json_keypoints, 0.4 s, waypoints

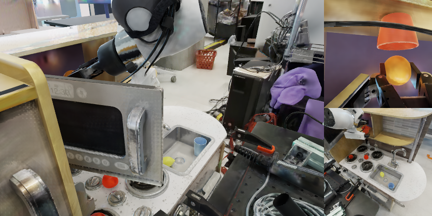R 712 120 321, 82 33 -47, -38 93 -2, 38. Camera 223 405 524, 53 -70 -48, -80 -61 0
{"arm": {"points": [613.6, 81.4, 376.9, 723.3, 93.5, 321.6, 701.4, 147.4, 320.4]}}

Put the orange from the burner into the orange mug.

{"arm": {"points": [612.1, 83.6, 378.5, 713.4, 112.9, 320.4, 706.0, 131.5, 320.3]}}
